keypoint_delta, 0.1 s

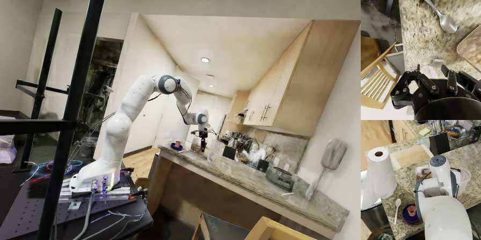R 290 269 977, 31 95 -5, 22 -2 98, 68. Camera 344, 3 8 100, 95 -30 0

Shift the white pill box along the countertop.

R509509515502501507507496496
